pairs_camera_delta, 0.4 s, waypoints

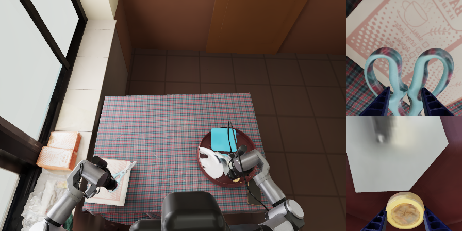R 358 355 1277, -1 47 88, 94 -29 17, 44. L -320 348 1179, 4 42 90, -70 -63 33, 40. Camera 1324, 1 -47 -88

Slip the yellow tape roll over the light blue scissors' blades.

R: position x=-11 y=-21 z=-51 rotation rx=+3.9 ry=-3.0 rz=+0.0 grip=-44 | L: position x=+12 y=-4 z=+2 rotation rx=+0.8 ry=+2.6 rz=+3.7 grip=-40
